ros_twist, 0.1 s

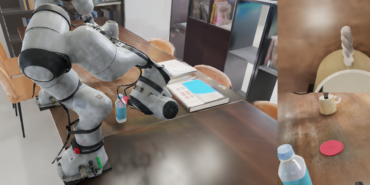R 292 -224 193, 13 89 -44, 96 -23 -17, 89. L 432 428 65, 1 7 -100, -10 -99 -7, 6. Camera -182 -1075 838, 41 75 -52, 88 -48 0

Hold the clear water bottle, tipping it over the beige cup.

right_twist: {linear: {x: -0.024, y: 0.068, z: -0.094}, angular: {x: 0.30, y: -0.18, z: 0.61}}
right_gripper: {position: 0.089}
left_twist: {linear: {x: -0.008, y: -0.079, z: 0.094}, angular: {x: 0.00, y: 0.00, z: -0.38}}
left_gripper: {position: 0.000}
